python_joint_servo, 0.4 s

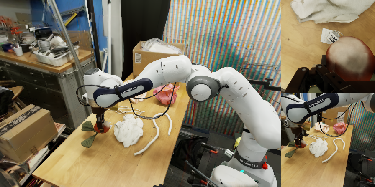R joints 15 47 7 -65 -7 111 -16, 713 253 85, -1 0 -100, -62 78 1, 69. Camera 125 773 784, 46 -71 -54, -84 -54 0
arm.servo_j([0.268, 0.816, 0.122, -1.135, -0.120, 1.933, -0.283])
arm.gripper.move(0.069)

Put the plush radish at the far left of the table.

arm.servo_j([0.372, 0.818, 0.113, -1.132, -0.118, 1.929, 0.004])
arm.gripper.move(0.029)
